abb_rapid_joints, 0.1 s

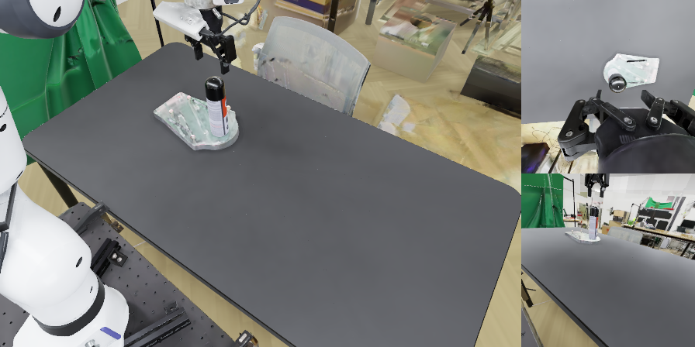R joints 9 12 10 -112 -2 125 20, 569 199 253, 0 0 -100, 0 100 0, 87. Camera 27 -434 828, 48 42 -77, 66 -76 0
MoveAbsJ [9.5,12.3,10.2,-111.7,-2.0,124.9,19.5], vmax, fine, tool0;
g_MoveTo 87.5;

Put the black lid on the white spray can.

Stop;
